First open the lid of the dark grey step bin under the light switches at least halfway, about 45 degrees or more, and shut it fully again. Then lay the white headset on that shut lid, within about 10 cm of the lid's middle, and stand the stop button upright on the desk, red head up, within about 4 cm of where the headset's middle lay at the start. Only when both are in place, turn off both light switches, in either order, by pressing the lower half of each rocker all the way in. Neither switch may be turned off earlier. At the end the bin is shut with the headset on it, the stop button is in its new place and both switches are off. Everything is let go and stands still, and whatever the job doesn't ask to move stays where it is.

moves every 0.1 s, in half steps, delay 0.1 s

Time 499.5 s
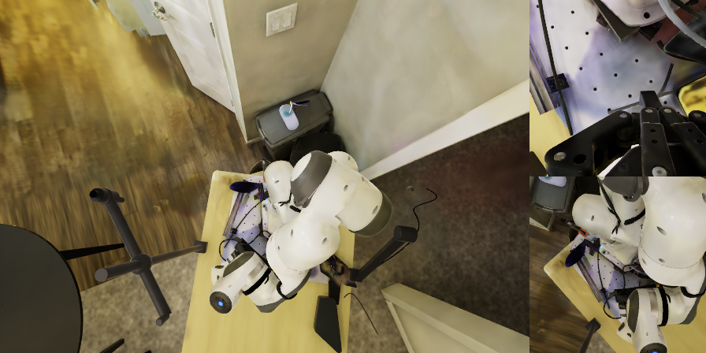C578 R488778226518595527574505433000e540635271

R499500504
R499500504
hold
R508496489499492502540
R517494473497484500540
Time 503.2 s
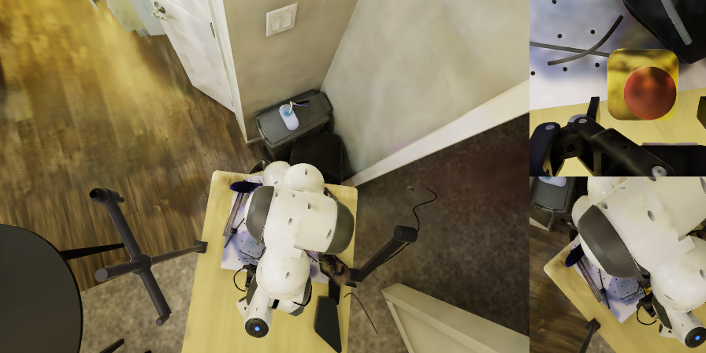C578 R504794205509597524596498474087e516635257

R505532514
R502530514
R500530517
R500530517
R501530518
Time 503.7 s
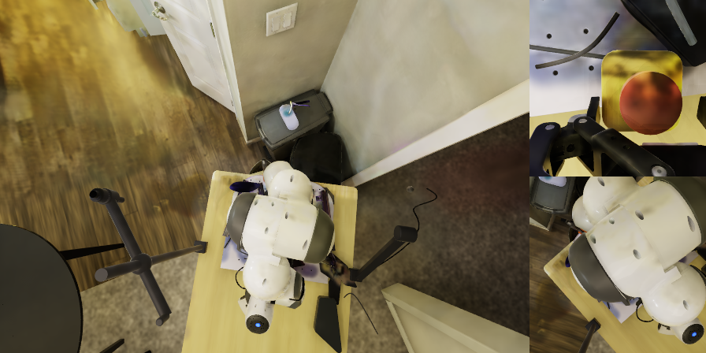C578 R505798205509597524596498474087e508637254

R503518517
R502506514
R501494513502502504460
R497484510502502504460
R496478512502502504460
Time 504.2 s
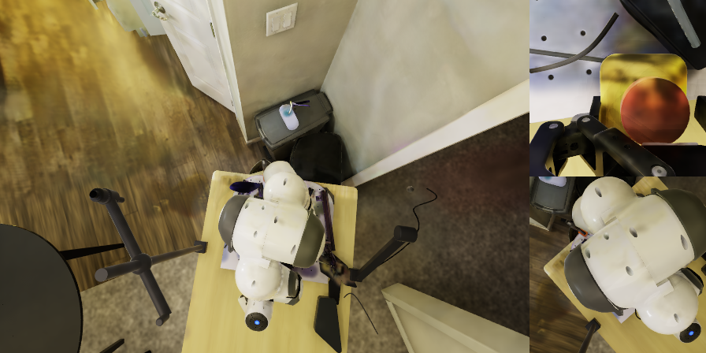C578 R506800205511597524596496472073e506638253

R495472514501500506460
R491460518502500507460
R487448525504498508460
R481428529506498509460
R477414528506498512490
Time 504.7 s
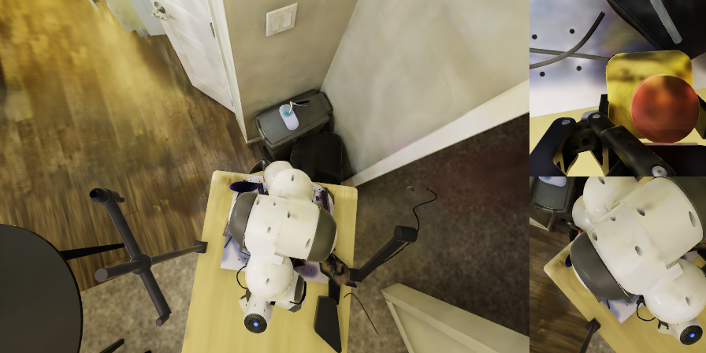C578 R507794204514596523595493471071e516636257

R478416526505496514490
R483422523503496512490
R487444521502498511490
R490462520501498508490
R493476520
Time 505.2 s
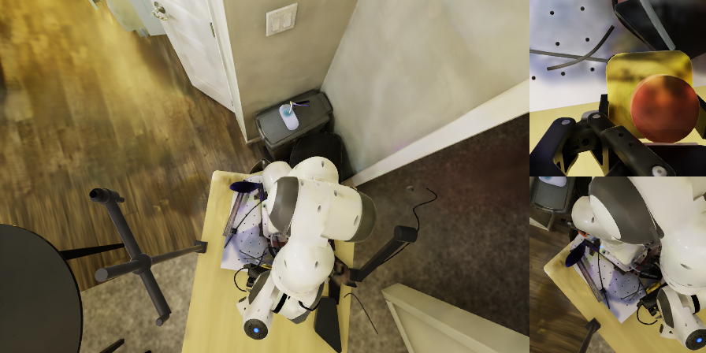C578 R505785205509597523596497473071e530634263

R497484520
R499488519
R500488517
R499488514
R498490509
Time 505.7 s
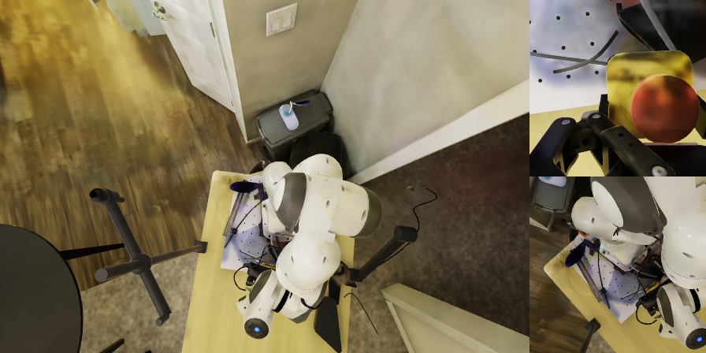C578 R505784207509597524596498473071e534634265

R498494506
R499496502
hold
hold
hold
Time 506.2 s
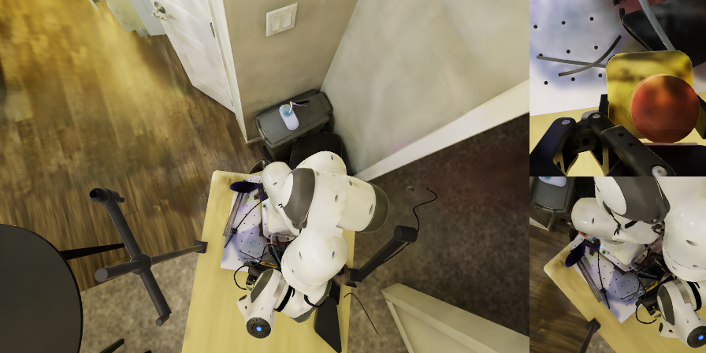C578 R504783208507597524596499473071e536635267

hold
R501504498
R501504498
R501504498
R501504498
R501504498
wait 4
R498500496
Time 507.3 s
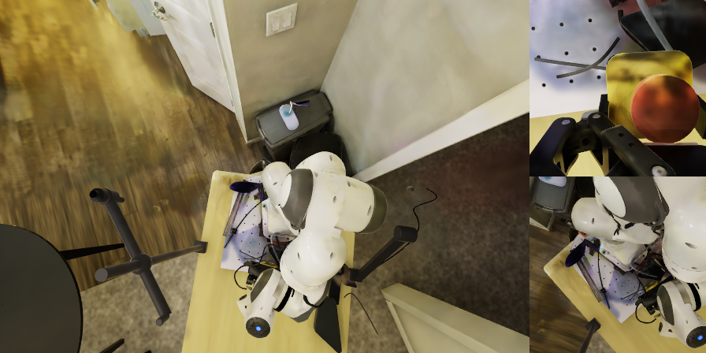C578 R505783208508597525596499473071e536635267

R498498496
R499498494
R498498496
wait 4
R488498513500508500490
R477496528500516500490
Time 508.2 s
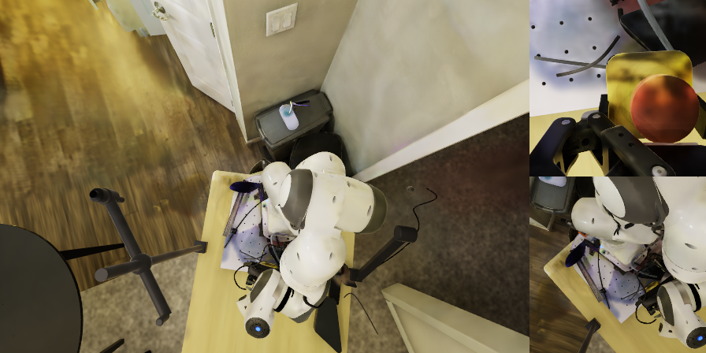C578 R504783208509597524596498471071e536635267

R456492560500532500490
R441488588499544502490
R423480615498554503490
R415474633499560504490
R410470640498564506490
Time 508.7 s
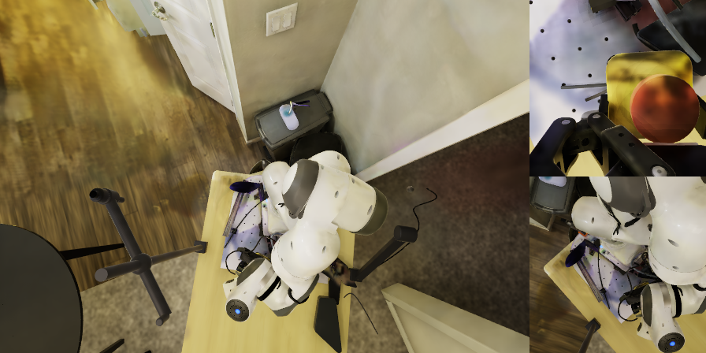C578 R493782220516597520585496447071e538635269

R411468641496566505490
R414474641498566503490
R415478639498568503490e544514480
R415490639502566501490e500504463
R414502638506566499490
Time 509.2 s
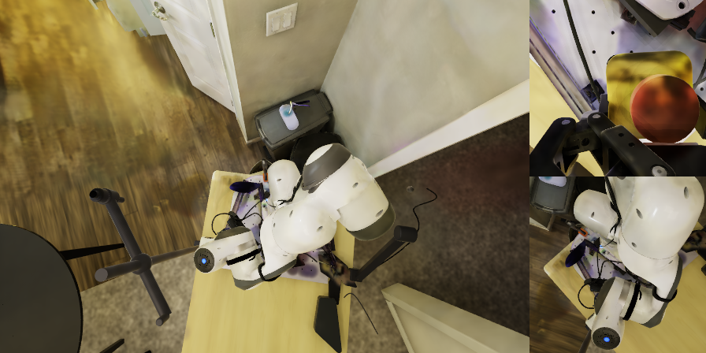C578 R474779244521598508554495416071e542636271

R415516633508564496490
R411530625509566494490
R406542615508566493490
R404552608506566492490
R417562593504556491490
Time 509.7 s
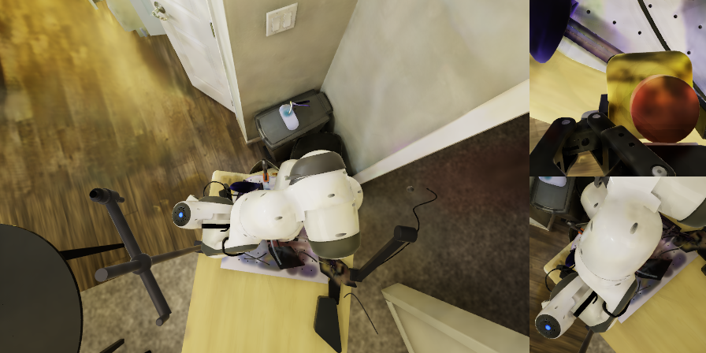C578 R457781270522597503515499401071e527634268

R430570578503548490490
R453582560502532491490
R468590546502522494490
R484580528501512496490
R493568517502506497490
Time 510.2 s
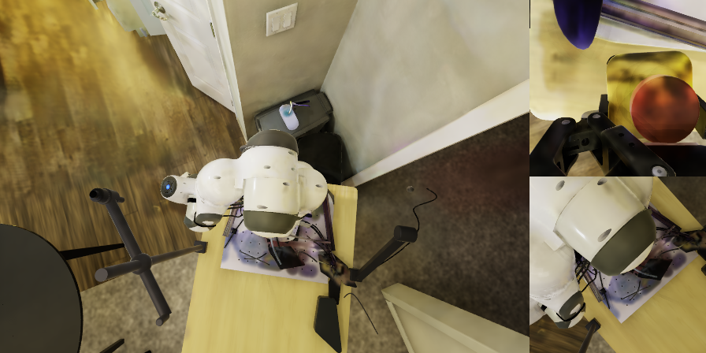C578 R448795284526597498494499400071e501636278

R496550509
R496538505
R496530502
R499528502
R500526500
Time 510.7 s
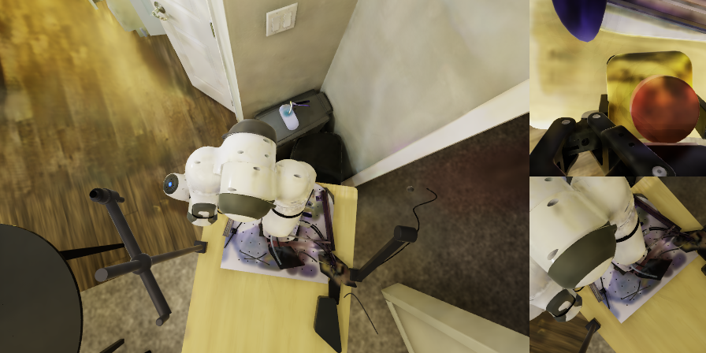C578 R447801286526596498494499400071e492639284

R501526498
R501520498
R500514497
R501508496
R501508496
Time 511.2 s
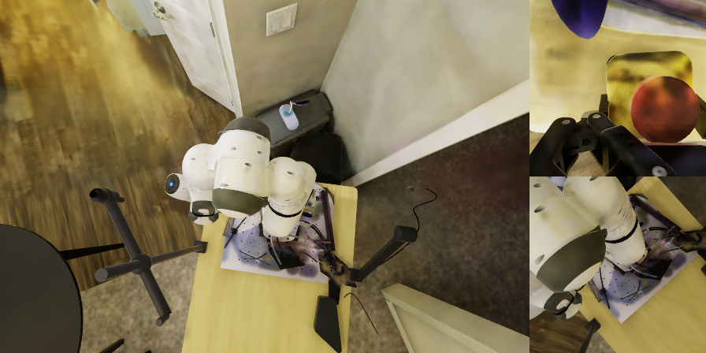C578 R448803286527596498494499400071e489640286

R501508496
R501508496
R501508496
R501508496
R501508496
R510508500503502500516
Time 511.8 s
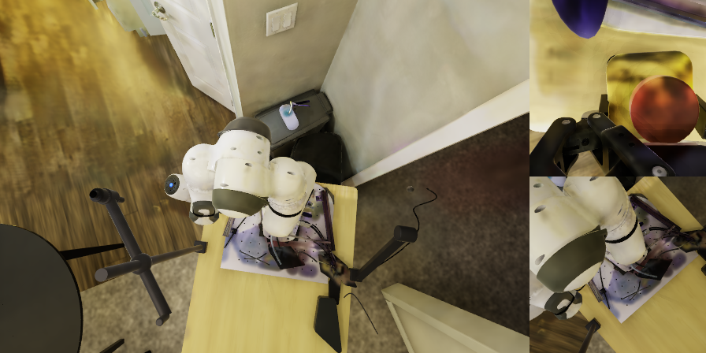C578 R447803286527596498494500400071e489640286

R519506501503502500516
R519506501503502500516
R517504500502502501510
R511486498
R505468496
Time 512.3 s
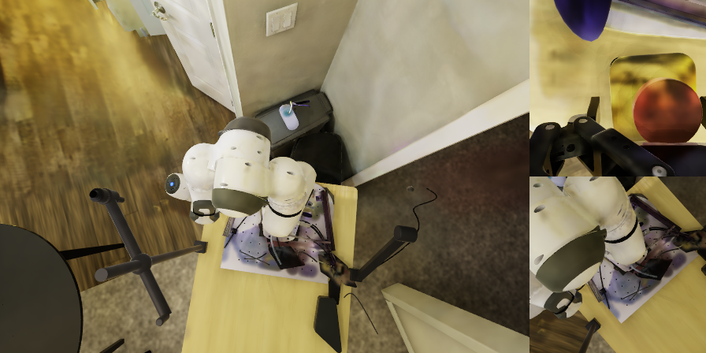C578 R448804287526596498493500400087e491639285

R495432496
R487398498
R482372507
R482358514502502501500
R491368553502510507500
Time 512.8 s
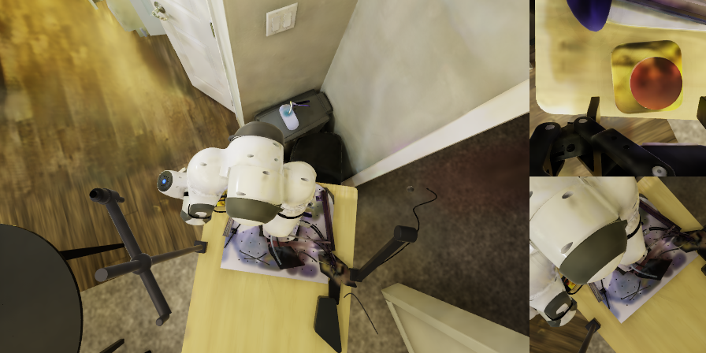C578 R443790288526597498491500400087e500636280

R499384586503518512500
R510406629504528518500
R515424652505534521500
R519434663503538522500
R515440665505538524500
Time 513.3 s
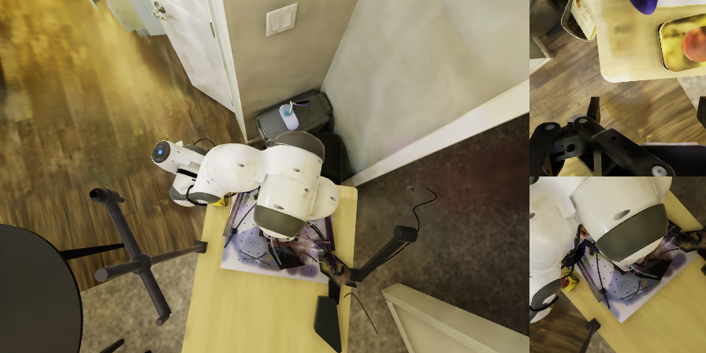C578 R440773313514599499473502404087e515633276

R514440667508536526500
R514440667508536526500
R527438663511536525500
R539436660512534524500
R556432650513534522460
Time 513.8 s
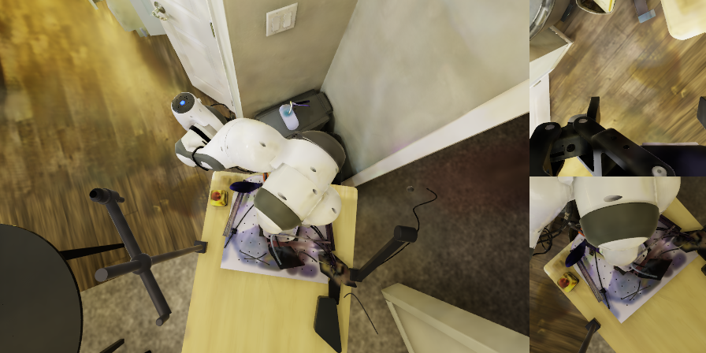C578 R446760351496600504446501416085e520633277

R568428644513534522460
R585426634516532522460
R595424627517530520460
R609426615517528517460e530502465
R615426607518528516460e526502465
